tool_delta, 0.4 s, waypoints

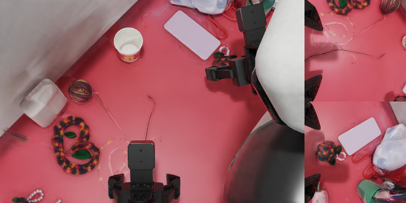R 191 895 348, -11 90 41, 97 0 26, 92. L -15 894 82, 2 90 43, 100 -2 -1, 92. Camera 953, 0 96 27, 100 0 0

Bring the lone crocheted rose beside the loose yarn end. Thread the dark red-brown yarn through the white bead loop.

R500500500 L491490497503497498500
